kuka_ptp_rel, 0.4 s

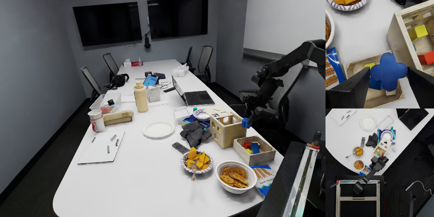R joints -43 111 78 -52 -24 -81, 318 -205 193, 33 24 -91, 62 -78 3, 42. Camera 83 550 602, 67 -62 -41, -71 -70 -10

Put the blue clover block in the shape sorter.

PTP_REL {A1 2.25, A2 6.77, A3 11.00, A4 -3.31, A5 0.00, A6 1.19}
GRIP(35.5)
